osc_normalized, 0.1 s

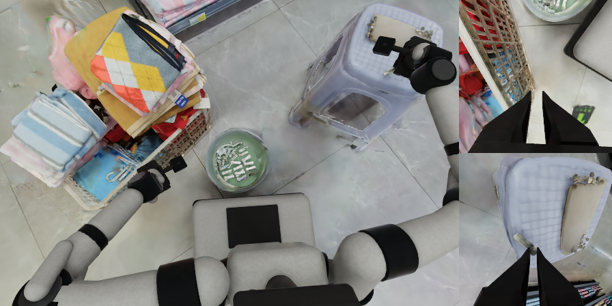R 521 -450 532, 31 -17 -94, 81 -46 35, 10. L 267 314 338, 9 3 -100, -89 -45 -9, 18. Camera 137 86 1249, 22 -2 -98, -8 -100 0

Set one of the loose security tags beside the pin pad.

[0.007, -0.037, 0.000, 0.000, 0.000, 0.000, 0.88, 0.004, -0.006, -0.001, 0.000, 0.000, 0.000, 0.62]
